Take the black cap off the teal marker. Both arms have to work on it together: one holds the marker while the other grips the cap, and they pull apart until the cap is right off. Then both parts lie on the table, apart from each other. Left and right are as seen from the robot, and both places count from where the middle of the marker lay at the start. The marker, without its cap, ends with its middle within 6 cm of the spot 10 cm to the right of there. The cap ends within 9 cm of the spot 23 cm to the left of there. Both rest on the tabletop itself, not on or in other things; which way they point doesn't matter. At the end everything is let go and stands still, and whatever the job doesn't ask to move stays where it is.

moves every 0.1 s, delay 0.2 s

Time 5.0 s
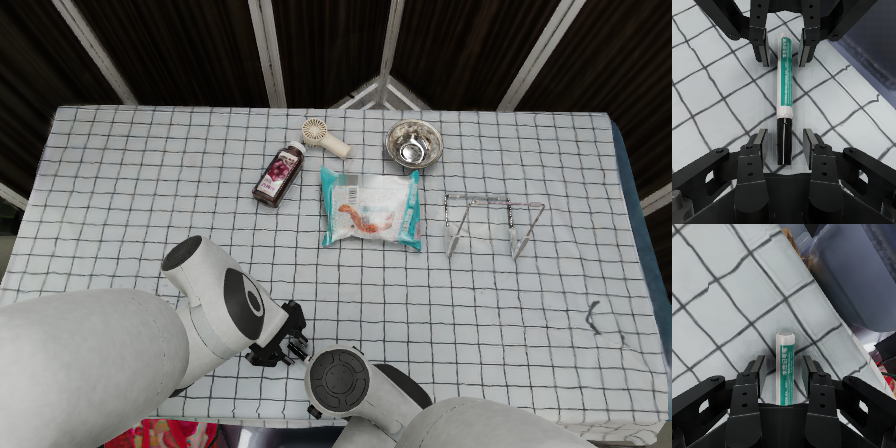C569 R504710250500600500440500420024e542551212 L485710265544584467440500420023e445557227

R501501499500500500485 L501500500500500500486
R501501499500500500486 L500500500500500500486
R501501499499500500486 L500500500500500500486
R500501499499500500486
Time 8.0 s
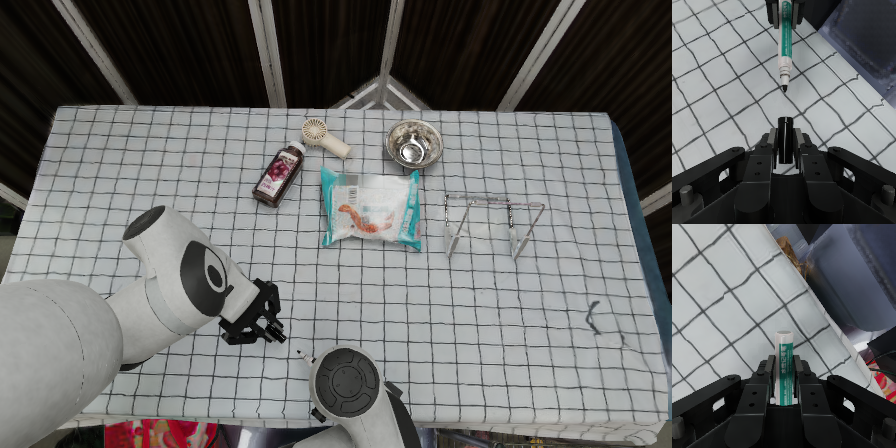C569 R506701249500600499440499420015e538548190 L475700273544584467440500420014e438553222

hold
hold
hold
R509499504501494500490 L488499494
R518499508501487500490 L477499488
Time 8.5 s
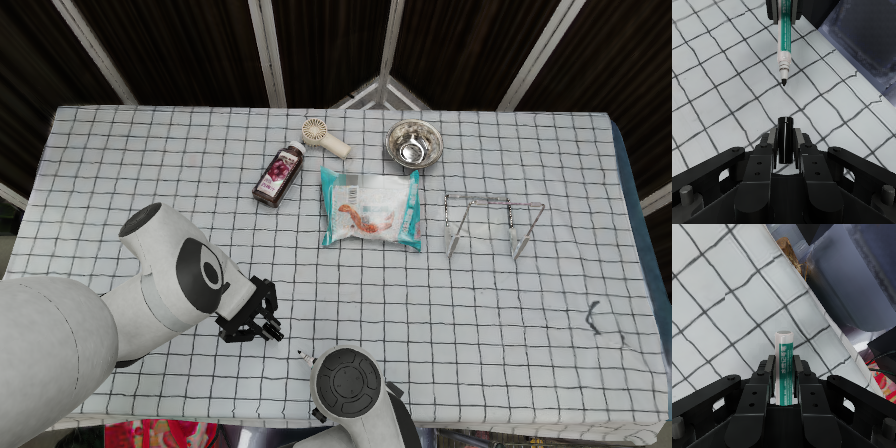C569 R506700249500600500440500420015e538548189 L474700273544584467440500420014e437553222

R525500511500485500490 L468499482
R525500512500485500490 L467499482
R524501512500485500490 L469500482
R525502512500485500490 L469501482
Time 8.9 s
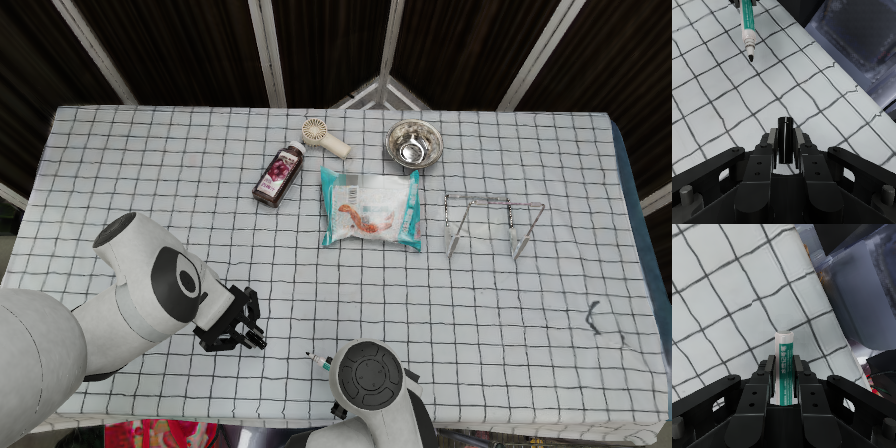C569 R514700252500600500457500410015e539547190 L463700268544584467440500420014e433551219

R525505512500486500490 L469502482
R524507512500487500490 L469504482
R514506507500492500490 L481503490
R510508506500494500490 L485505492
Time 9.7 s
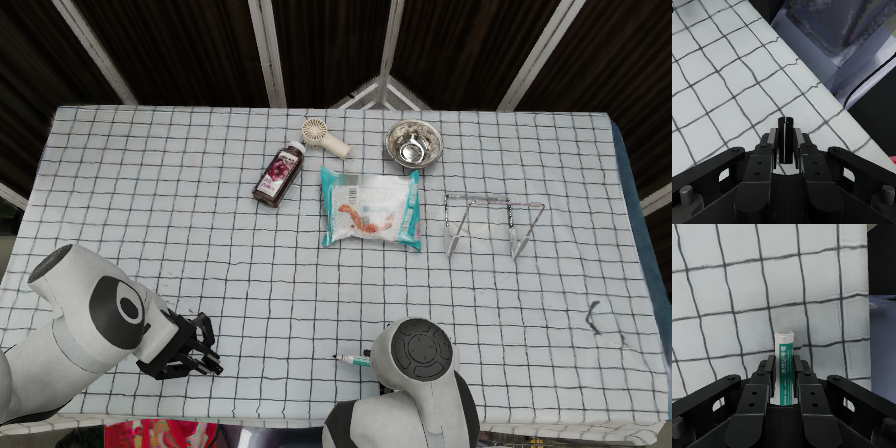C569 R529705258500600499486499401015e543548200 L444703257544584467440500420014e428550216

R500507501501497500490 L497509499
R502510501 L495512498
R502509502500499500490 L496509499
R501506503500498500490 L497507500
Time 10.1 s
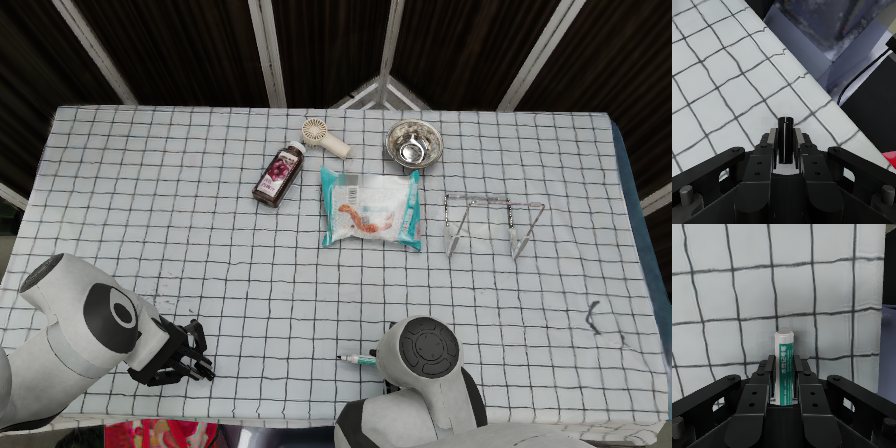C569 R530707259499600500490500401015e545549205 L441706255544584467440500420014e428551218

R501505502 L498507499
R501506502500499500490 L497507499
R501506501500498500490 L497507499
R499504501 L498504501
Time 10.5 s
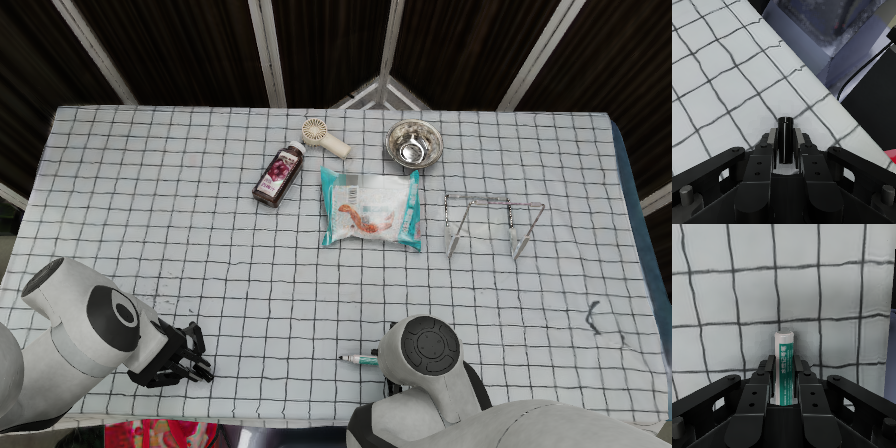C569 R531709259500600499492499400015e547550210 L440709255544584467440500420014e428552221

R499501501 L500502501
hold
hold
hold
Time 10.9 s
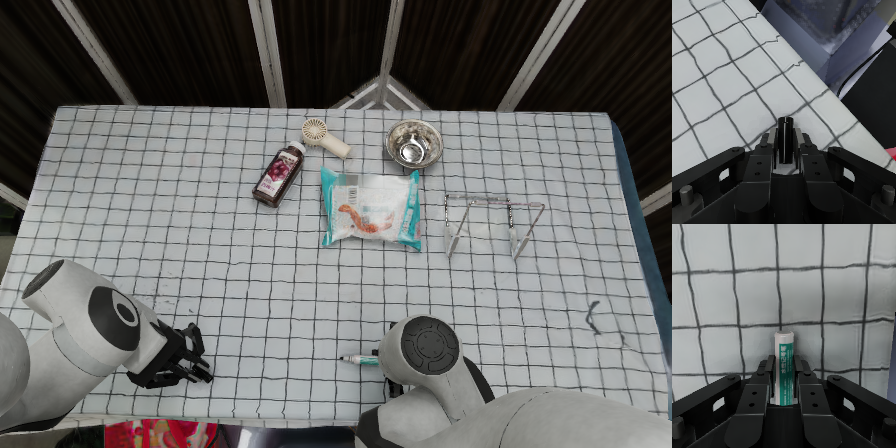C569 R531710260500600499493499400015e548550212 L440710255544584467440500420014e429553223

R499501501500500500528 L500500500500500500528
R499500501500500500528 L500500500500500500528
R500500500500500500527 L500500500500500500528
R500499500500500500519 L499499501500500500519
R501490500500500500515 L495491504500500500514
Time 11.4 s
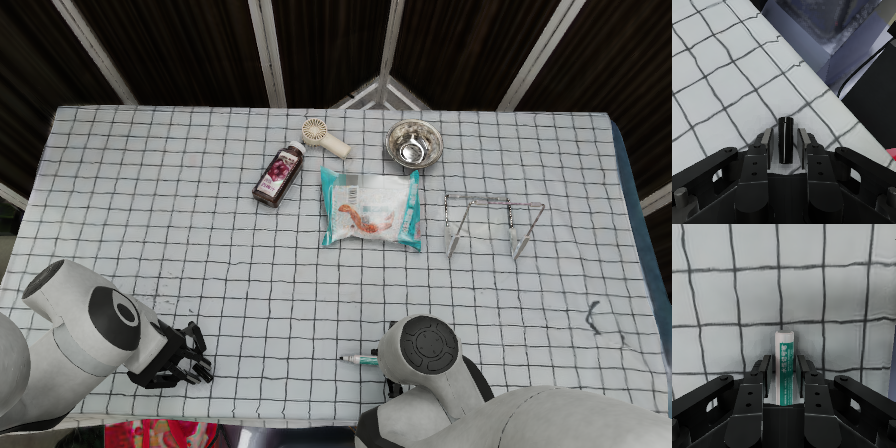C569 R531710260500600500493500400032e548550210 L440710255544584467440500420032e428552222

R501480500500500500506 L491484507500500500505
R501463499500500500514 L485469511500500500514
R499454498500500500510 L480461513500500500510
R498453498500500500508 L479459513499500500508
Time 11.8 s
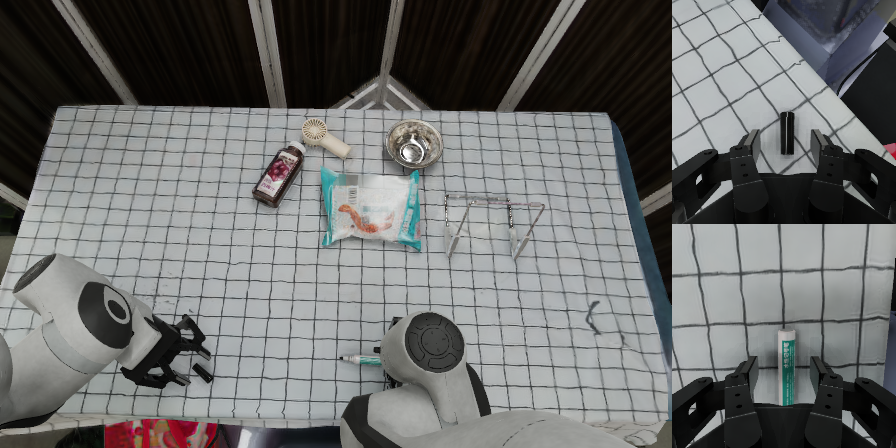C569 R532703260500600500493500400048e545549198 L437704258544584468440500420048e426551217

R501458498 L481464512
R502479498 L490482506
R500493499 L498495501
R500503499 L501502497
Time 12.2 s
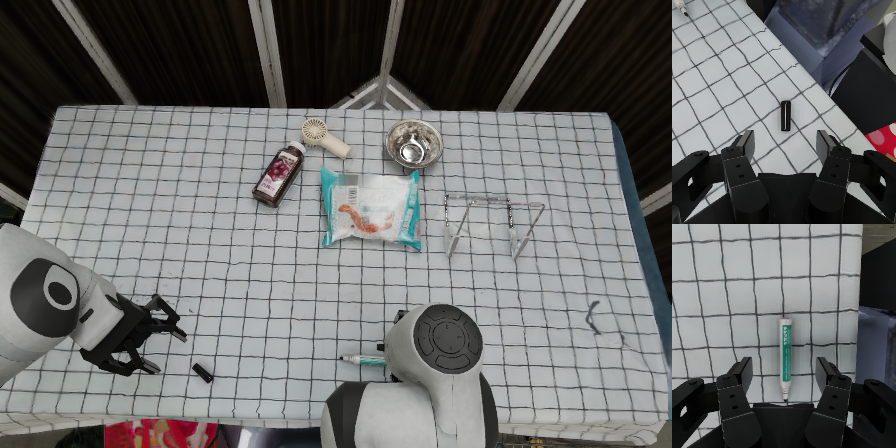C569 R531687260500600500493500400056e540548175 L429690263544584468440501420056e421548207

hold
hold
hold
hold
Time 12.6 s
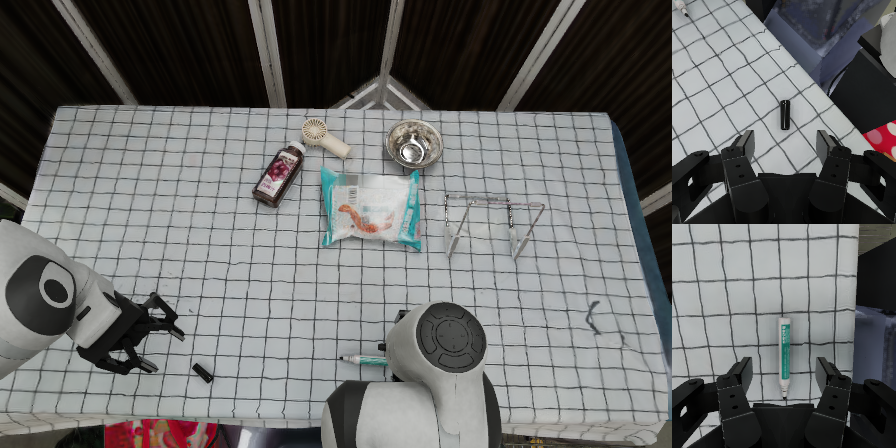C569 R531687260500600500493500400056e540548173 L430691263544584467440500420056e421548206

hold
hold
hold
hold
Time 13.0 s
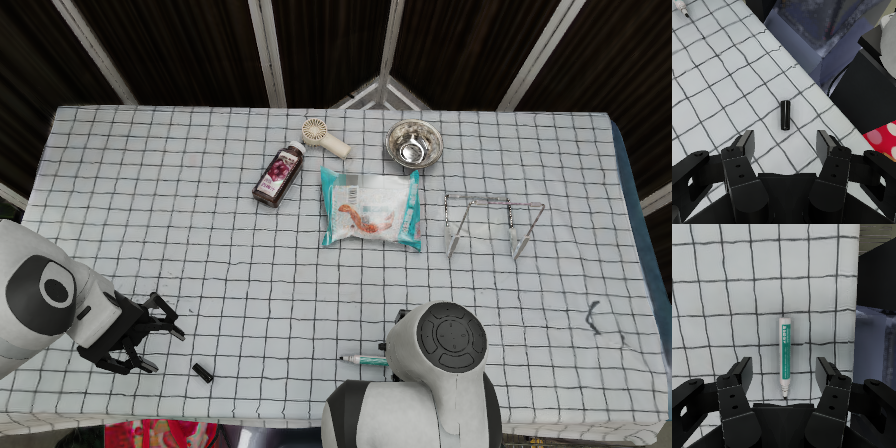C569 R531687260500600500493500400056e540548173 L430691263544584467440500420056e421548206

hold
hold
hold
hold
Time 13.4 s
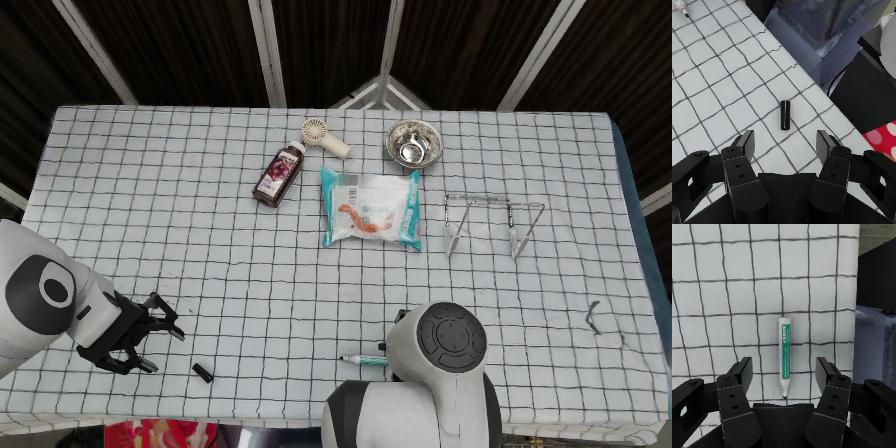C569 R531687260500600500493500400056e540548173 L430691263544584467440500420056e421548206

hold
hold
hold
hold
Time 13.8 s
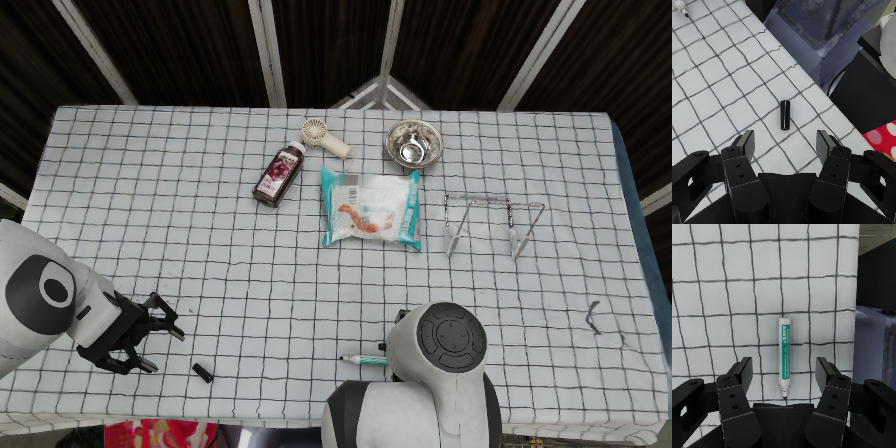C569 R531687260500600500493500400056e540548173 L430691263544584467440500420056e421548206

done
